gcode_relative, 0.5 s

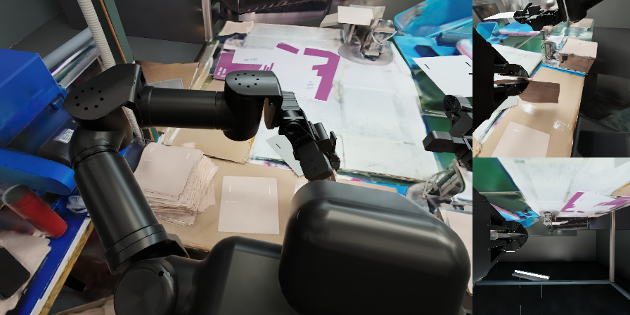R 656 -371 307, 99 13 0, 0 0 100, 2. L 387 -50 251, 17 -58 -80, -27 75 -60, 9. Camera -64 100 802, 61 13 -78, 21 -98 0

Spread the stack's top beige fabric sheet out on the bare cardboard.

T1 G91 G1 X0.0 Y0.2 Z0.4 A0.0 B0.0 C0.0 S0.0
T2 G91 G1 X-5.8 Y-63.1 Z-2.9 A-3.2 B-1.4 C-6.5 S0.0
